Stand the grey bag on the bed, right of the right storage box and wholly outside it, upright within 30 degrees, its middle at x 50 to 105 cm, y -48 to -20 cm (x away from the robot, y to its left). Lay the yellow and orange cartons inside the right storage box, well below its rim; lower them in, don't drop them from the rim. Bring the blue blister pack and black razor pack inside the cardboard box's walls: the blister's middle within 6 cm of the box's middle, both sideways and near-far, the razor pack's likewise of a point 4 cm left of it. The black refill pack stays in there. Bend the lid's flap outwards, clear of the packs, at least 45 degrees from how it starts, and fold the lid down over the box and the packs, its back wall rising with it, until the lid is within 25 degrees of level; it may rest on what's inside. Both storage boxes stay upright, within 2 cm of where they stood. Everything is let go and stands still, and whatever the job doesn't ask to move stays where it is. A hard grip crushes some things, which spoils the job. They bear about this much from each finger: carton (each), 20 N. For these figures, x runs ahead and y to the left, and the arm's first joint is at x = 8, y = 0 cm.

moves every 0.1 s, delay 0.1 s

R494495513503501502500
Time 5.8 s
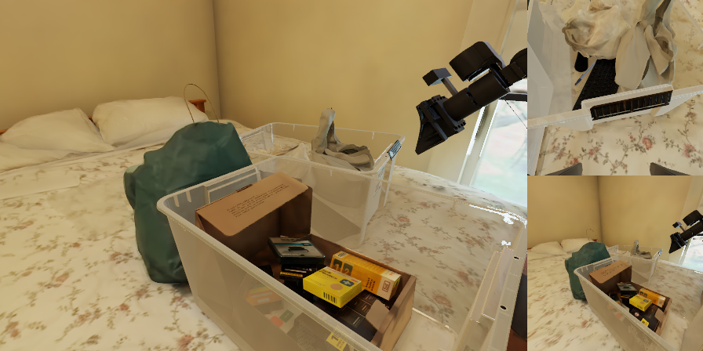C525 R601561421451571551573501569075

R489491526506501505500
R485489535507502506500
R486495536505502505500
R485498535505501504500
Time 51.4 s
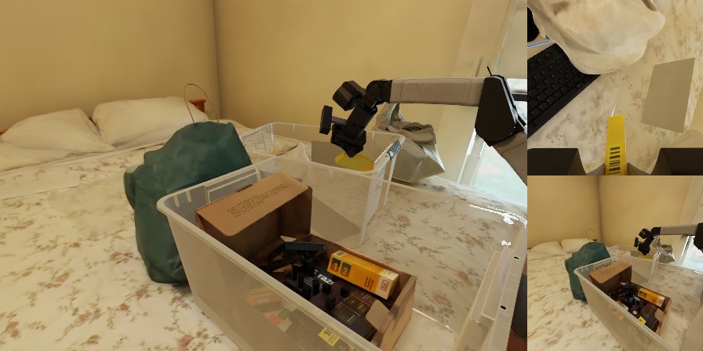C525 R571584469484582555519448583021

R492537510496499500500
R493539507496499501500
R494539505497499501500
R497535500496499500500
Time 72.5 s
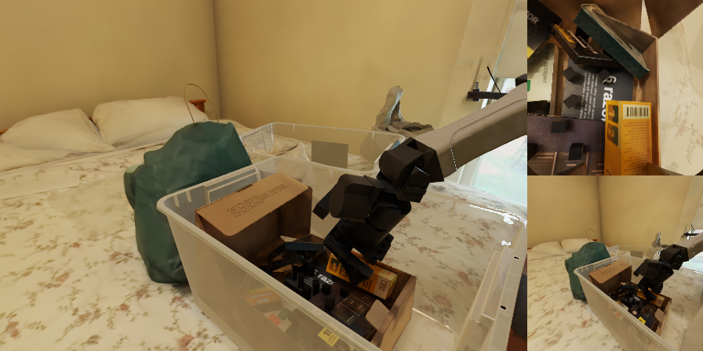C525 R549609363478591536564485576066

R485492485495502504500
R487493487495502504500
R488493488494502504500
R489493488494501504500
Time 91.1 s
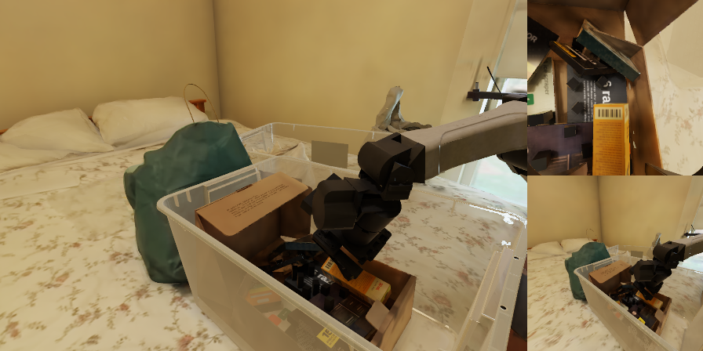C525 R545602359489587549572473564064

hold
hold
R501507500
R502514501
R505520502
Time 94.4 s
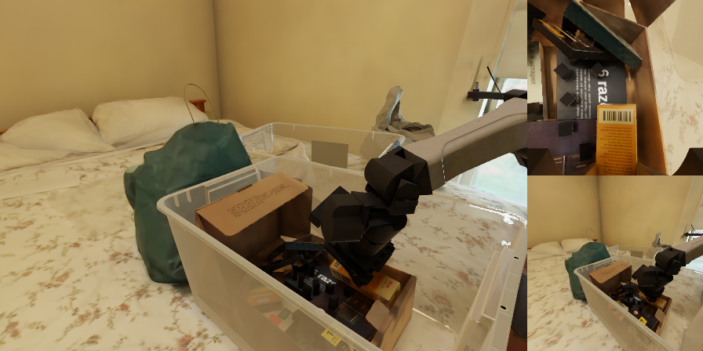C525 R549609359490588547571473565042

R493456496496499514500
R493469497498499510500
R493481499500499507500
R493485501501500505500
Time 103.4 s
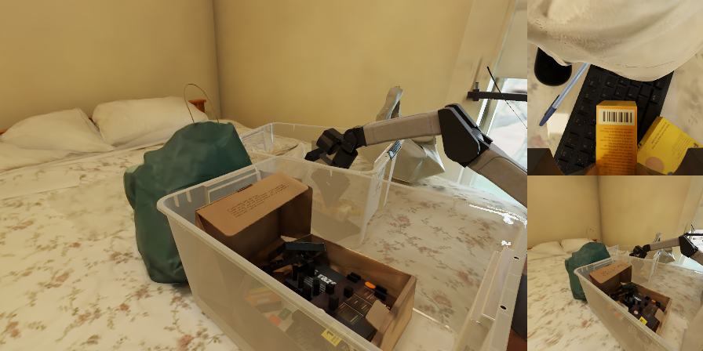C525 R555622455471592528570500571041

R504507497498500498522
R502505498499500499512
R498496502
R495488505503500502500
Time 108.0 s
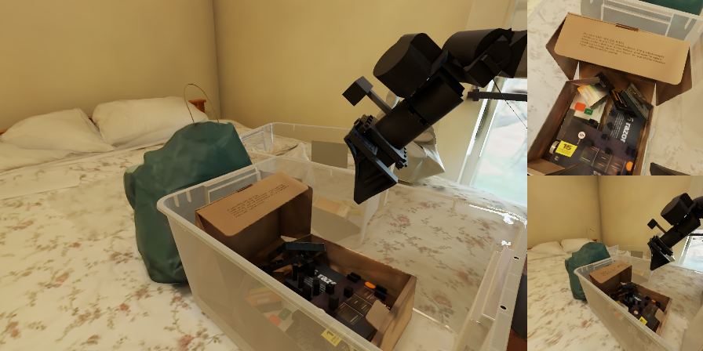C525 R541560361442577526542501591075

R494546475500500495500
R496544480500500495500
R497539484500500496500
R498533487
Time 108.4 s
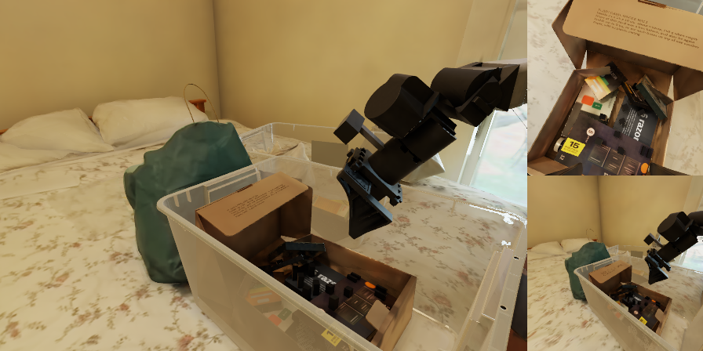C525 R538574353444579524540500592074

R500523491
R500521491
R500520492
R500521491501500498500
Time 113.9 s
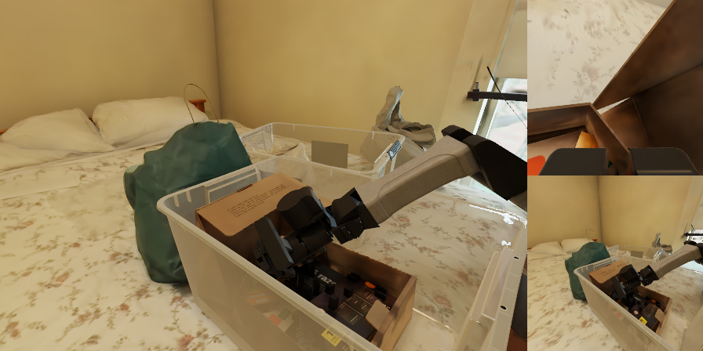C525 R491618363419557488458457580000

R499500505
R500500504
R500500504
R500500504
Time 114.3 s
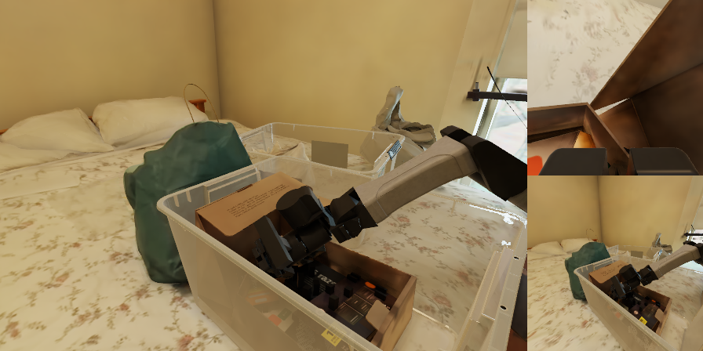C525 R491617364419557487457457580000

R500500503
R500500503
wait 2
R503500497
R506500493500501498500
R509500490
R511500486500501497500
R514500483497504493500
R517500481493507490500
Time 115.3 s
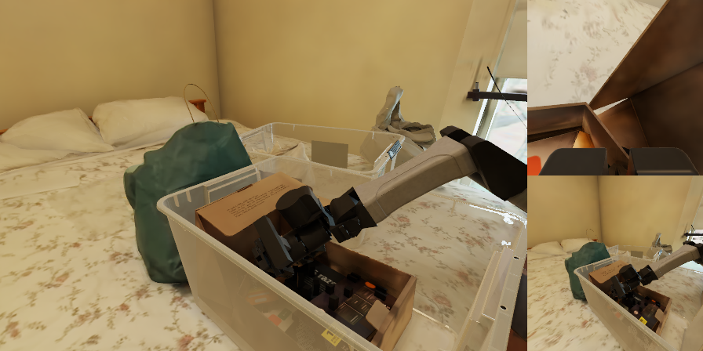C525 R491617364419557488458457580000

R518499478490509489500
R516498474487510489500
R515498471489507491500
R514498468492504494500
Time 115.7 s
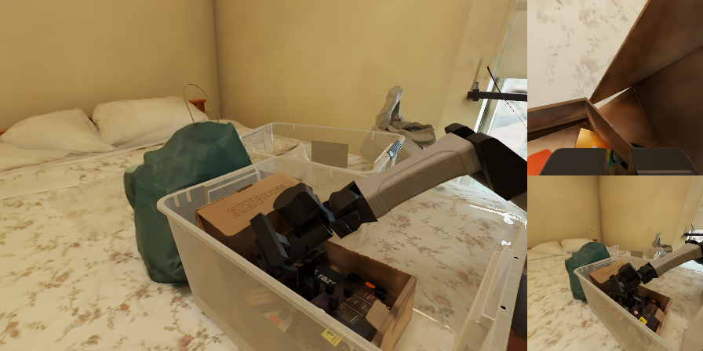C525 R495618364424565492462466586000

R514498466494501495500
R516498463495499495500
R516494463495498496500
R515490464495497497500
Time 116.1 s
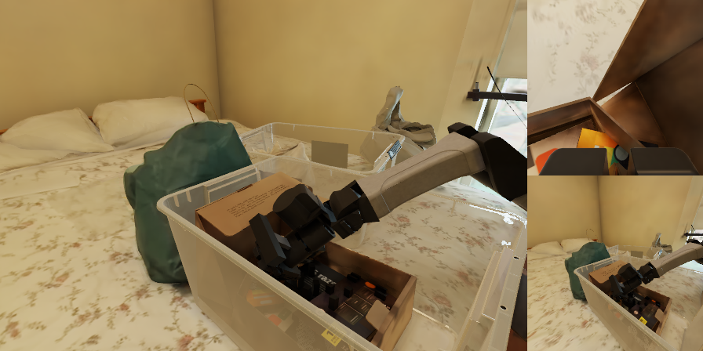C525 R496618362426567495465468588000

R513475468495496498500
R510461473495496499500
R515453475493504499514
R516443477491511502507
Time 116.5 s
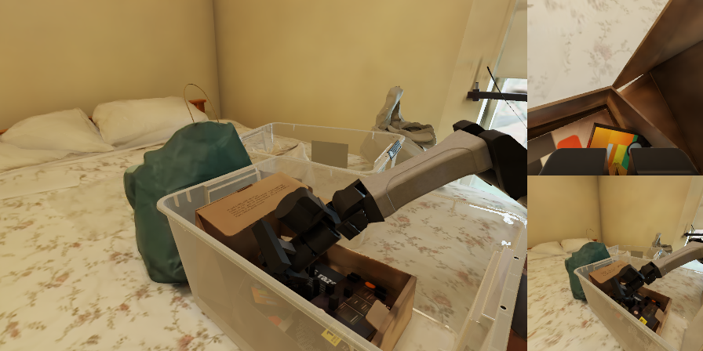C525 R502620359433574495462472589002

R519436477490517504505
R526440475489521503500
R532451478489523501511
R535460482489525499500
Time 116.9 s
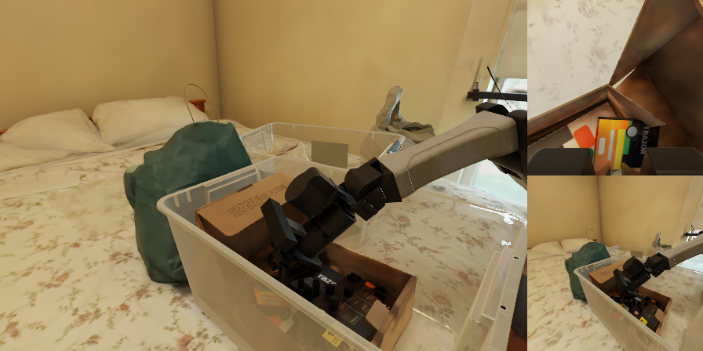C525 R509608356435576501477479595012

R525469486491518500500
R521469486492517502505
R522468486493516502505
R524467484493516501500
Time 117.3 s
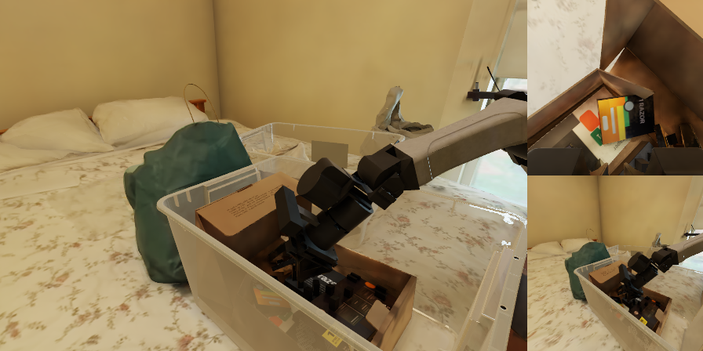C525 R517604355440580509496486599019

R515467484494511504500
R512469484494509505505
R513471486495508504505
R515474486495507503500
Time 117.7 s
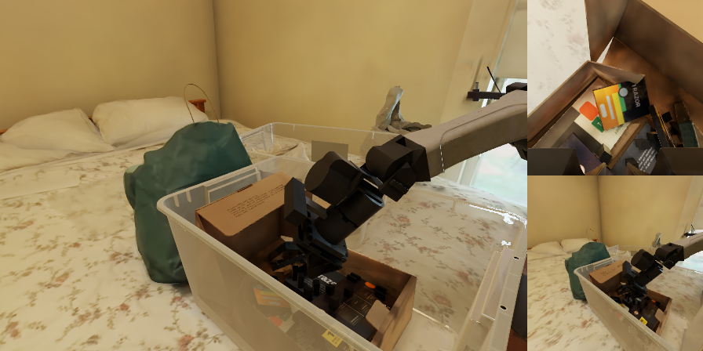C525 R521601355444582514508489599025

R513474485495507503500
R513474484496506503500
R512473484496505504500
R510471484496505505500
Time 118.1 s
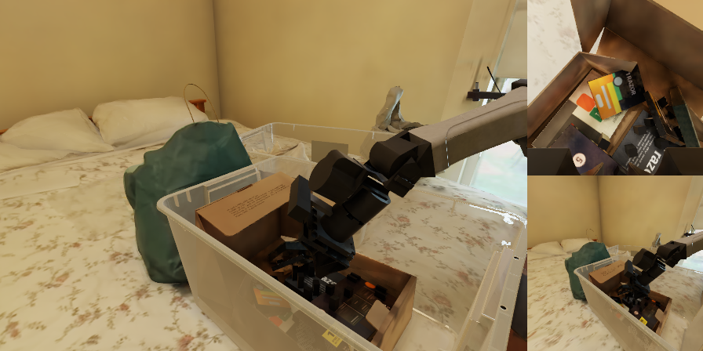C525 R525600355448584517516490598027

R509471485496504505500
R507474486497503505500
R505477486497501505500
R504478486497500505500
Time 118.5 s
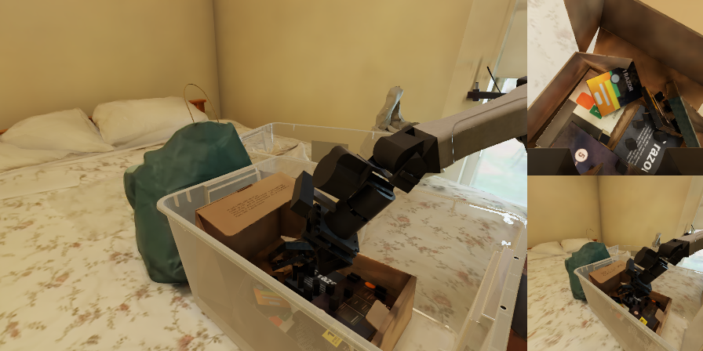C525 R526598354448584518520492598027

R504478486498499505500
R504478486498499505500
R503479488498499505500
R501485493498500504500
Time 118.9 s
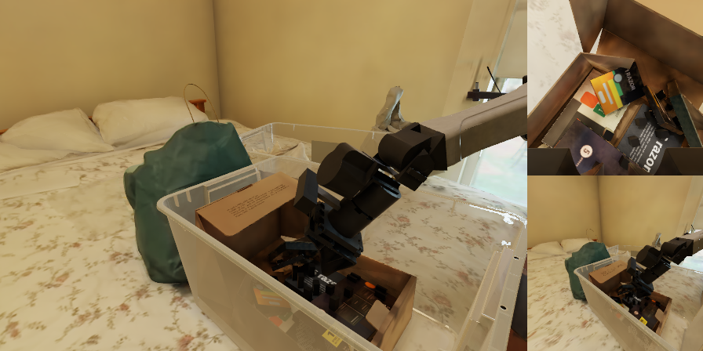C525 R527596352447583517520493598027

R500494498
hold
R501505501
R500503500
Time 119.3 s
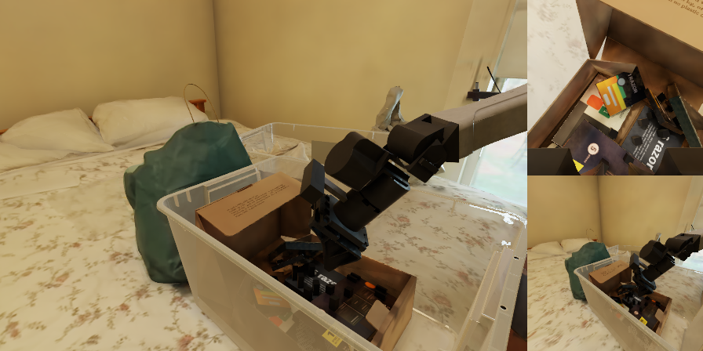C525 R528592351444582516521495598027

hold
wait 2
R488507505503494502495
R477513510507488504495
R472522514510483504495
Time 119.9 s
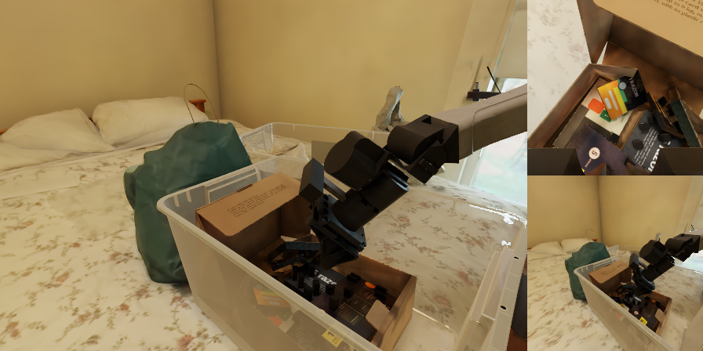C525 R524591351440579516519495598021

R473534519513481501500
R474542521514480499495
R475544521515479498500
R474541519515478499493
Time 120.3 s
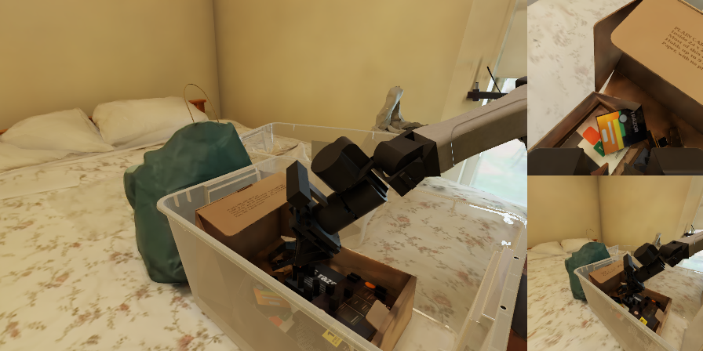C525 R513595355430570513504486599016

R473538518514478500495
R470534518514478501500
R467530517514478503500
R474518512510484503500
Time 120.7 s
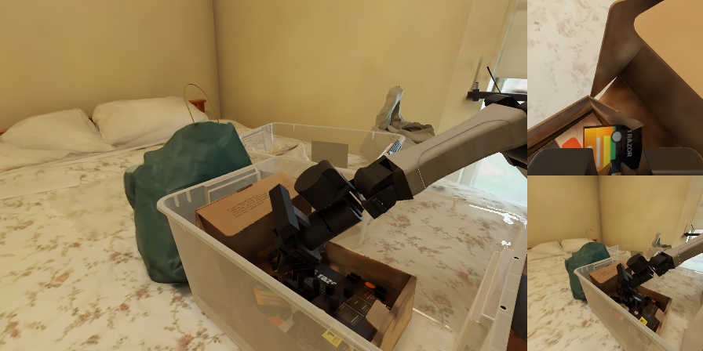C525 R504605360426567507486474596010

R476514510509485503500
R475511510508486504500
R473511510508486505500
R481514510507489502500
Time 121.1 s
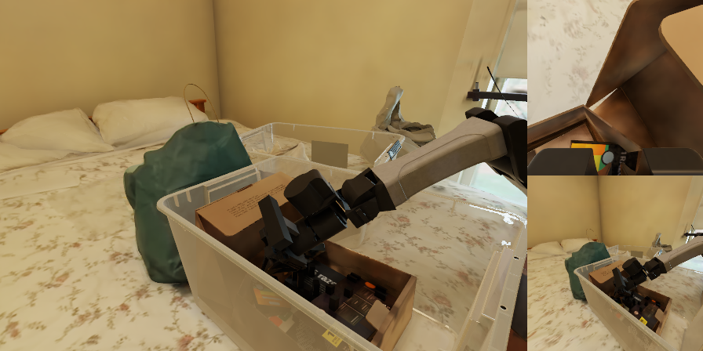C525 R497609362422563501474466590010

R486517508505492501495
R488516506504493501495
R488515505503494501500
R489513505503496501500
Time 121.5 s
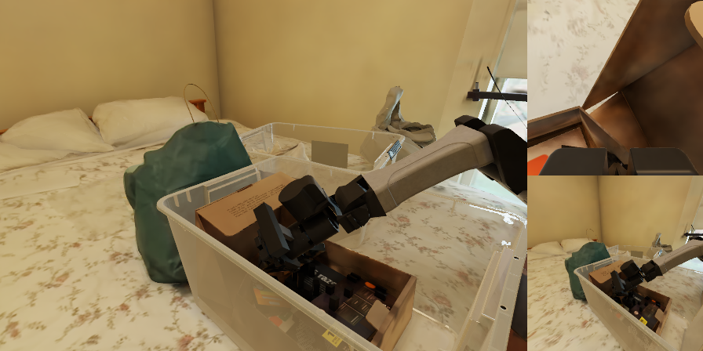C525 R495612364421561498469462587000

R491513506502497501500
R493514505
R494515505
R495518505
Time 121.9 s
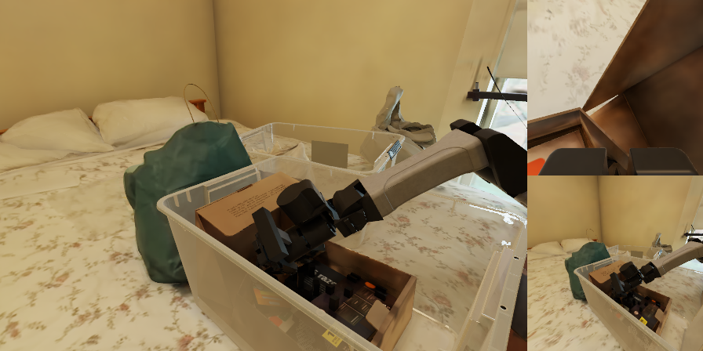C525 R493614364420560497467461586000

R496517506
R497515506
R496512506
R496510506
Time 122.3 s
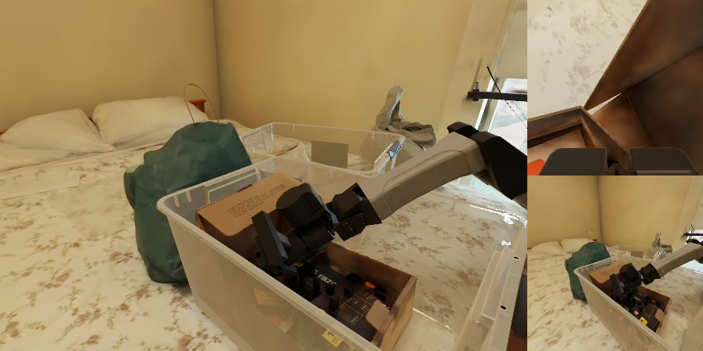C525 R493615364420560496466461586000

R496510505
R496510505
R497509505
R498505503
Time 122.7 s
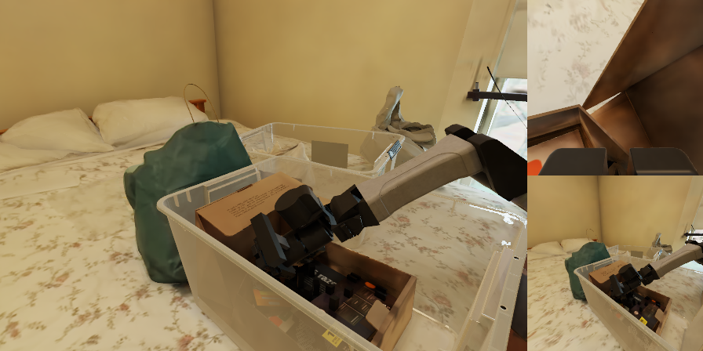C525 R492617364420560496466460585000

R500504502
R501504502
R501503502
R501503502
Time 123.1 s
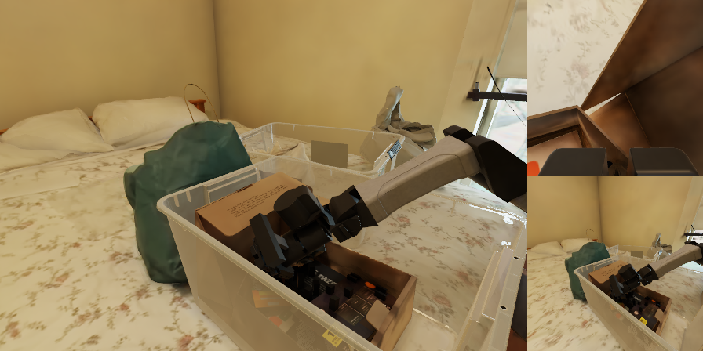C525 R492617365420560496465460585000

R501503502
R501503501
R501503501
R501503501
R501503501
R501503501
R501503501
R501502501
R501502501
R501502501
R501502501
R501502501
R501502500
R504502496500500498500
R506501492
R508501489500500497500
R511501485500500496500
R513501481499501495500
R515501480498503494500
R517500476496504493500
R517500473495504492500
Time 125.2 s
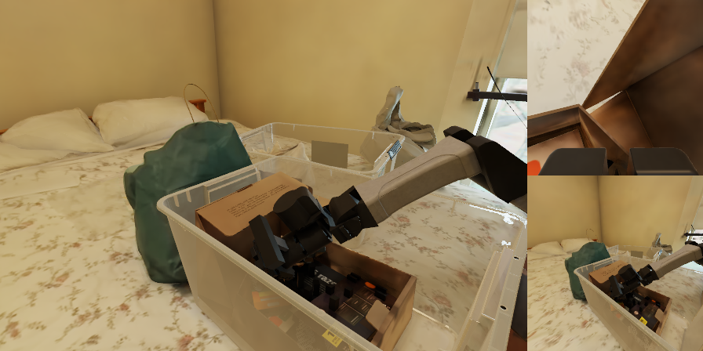C525 R492617364421561497466460585000

R517499471495502493500
R515499468496501495500
R516499466496499495500
R517500463496498495500
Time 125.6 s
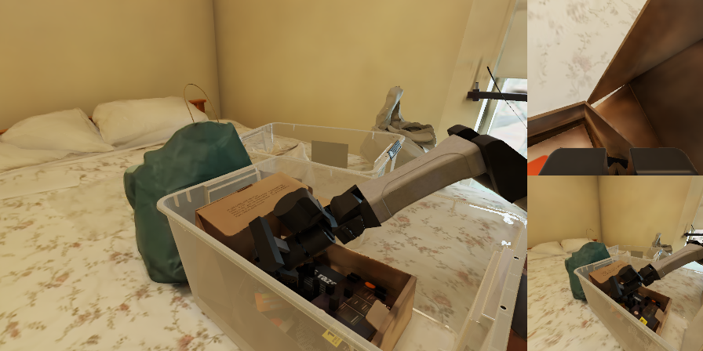C525 R495618363424565502469462587000

R517495464496497495500
R517491466496497496500
R514476469496497497500
R511462473496497498500
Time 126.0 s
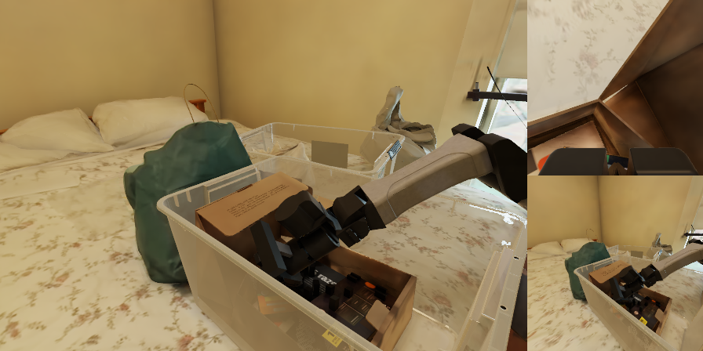C525 R498618360427568503469463587000

R516455475493503499508
R517446476490510501508
R521440477488516503508
R526438478487520504500
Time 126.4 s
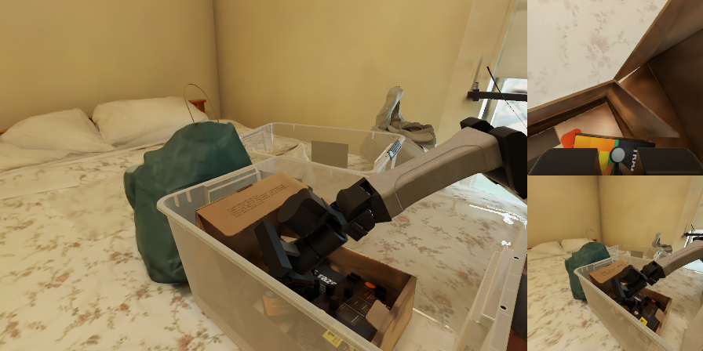C525 R505617358435576503470471591007

R529441480487522504508
R531447483487524503505
R521457485491517504500
R519460486491516504505
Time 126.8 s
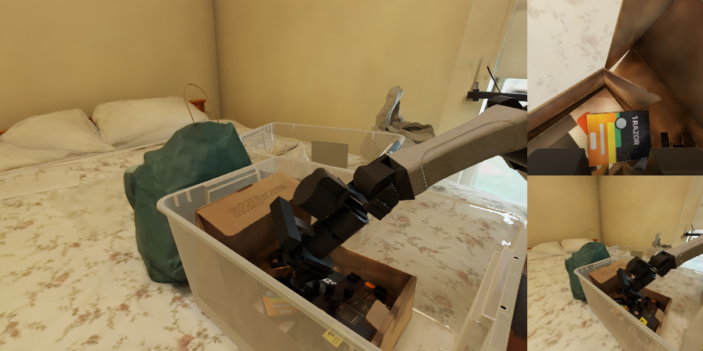C525 R514607355439579509490481598016

R520462485492515503505
R522461485492514503500
R513461485494510506500
R511461485495509506505
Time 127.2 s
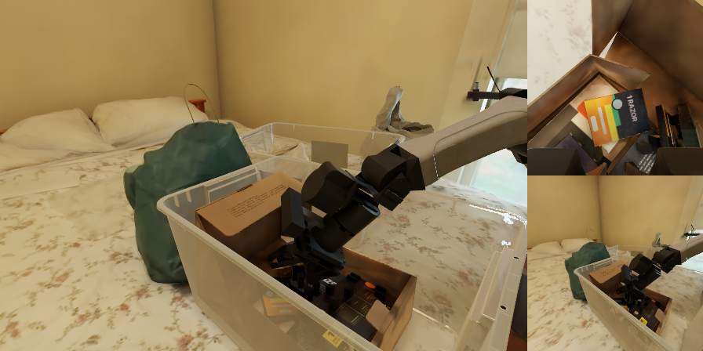C525 R521605355444582514504486599021

R512464486495508505505
R512466486495507505500
R510465486495506505500
R510465486496505505500
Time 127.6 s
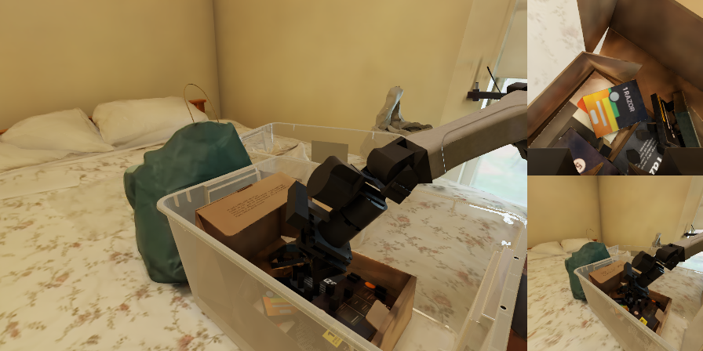C525 R524602354447583516513490599027

R509465486496505506500
R508464486496505507500
R508465487497504506500
R506468487498502506500
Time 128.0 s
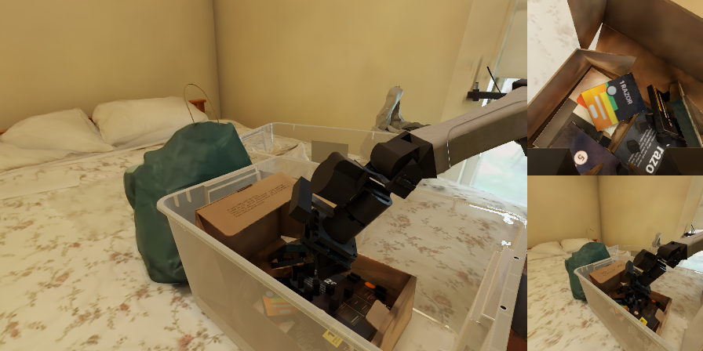C525 R526601354449584517519492598027

R504471487498501506500
R503471487499500506500
R503471487499499506500
R503471488499499506500
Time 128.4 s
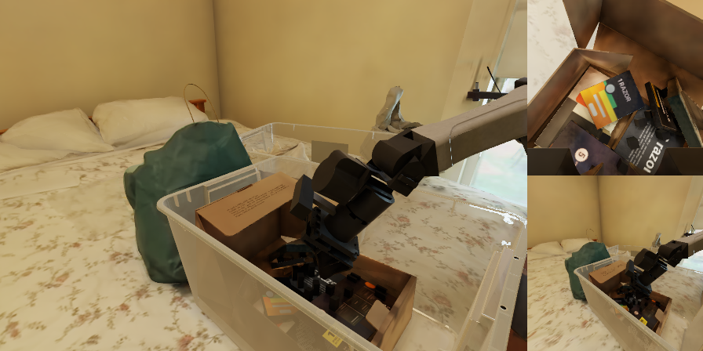C525 R527600354449584517521493597027

R502473490499499506500
R501480495499500505500
R500490499
hold
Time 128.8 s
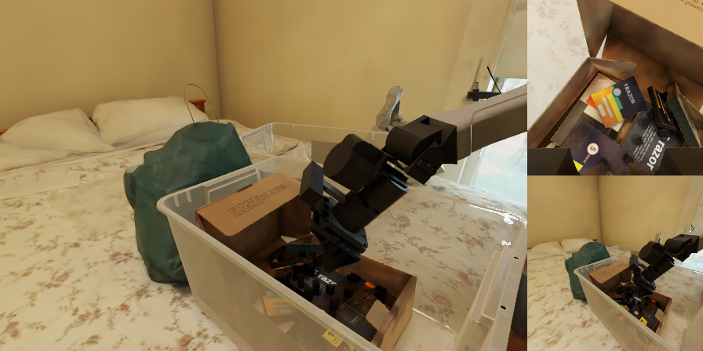C525 R528593351445582516520495598027

R500503500
R500503500
R499503500
hold
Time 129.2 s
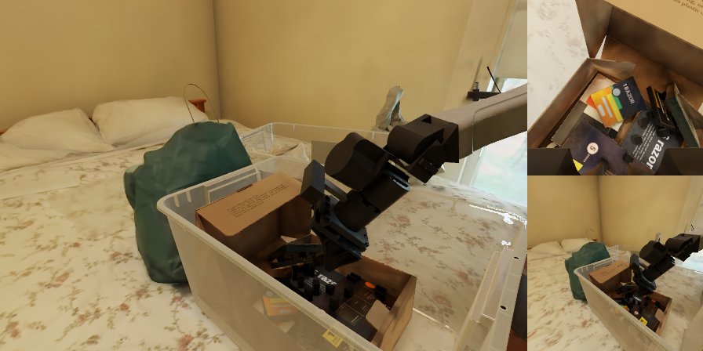C525 R528593351445582516521495598027

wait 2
R491507506505494500500
R482512513510489500500
R477519518515484499495
R474525522518482498495
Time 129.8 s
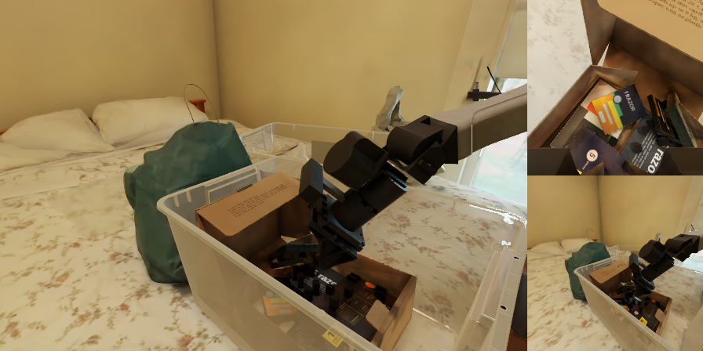C525 R525593351441579516515492598025

R472524525519481499493
R470519528519481500495
R469515529519481500493
R469515529520480500500
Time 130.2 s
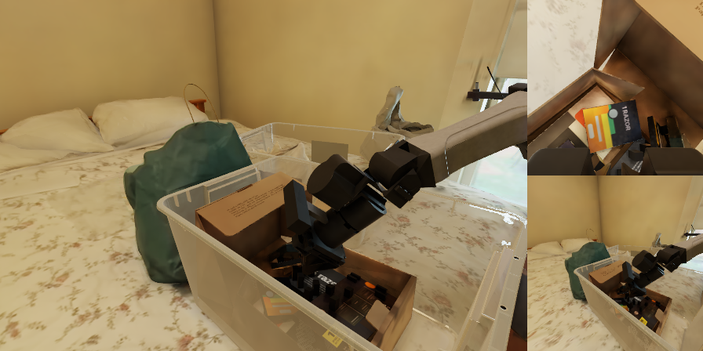C525 R518600355438577517500478598012

R469517528520480500495
R470519527520480499500
R470520526519480499500
R470519525519480499500
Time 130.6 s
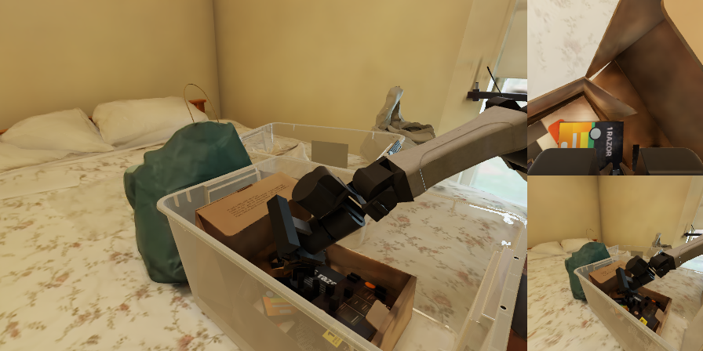C525 R508606363433572519481459589008

R478513519513484499500
R479512517512485499500
R478511515511486500500
R477512514511486500500
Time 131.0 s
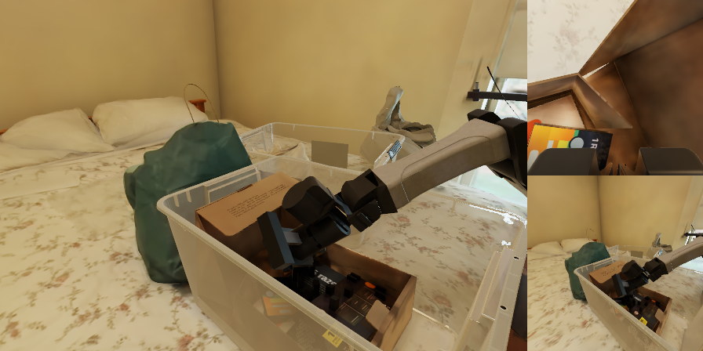C525 R502610368430569519469447579008

R484512511508489499500
R488514509505492499495
R489513507503494500495
R489513506502495500500
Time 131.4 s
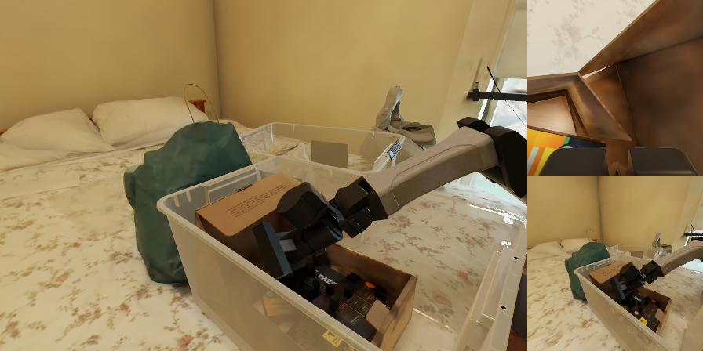C525 R499612370429568518462441572000

R491513506502496499500
R493513506501497500500
R493513505
R495514505
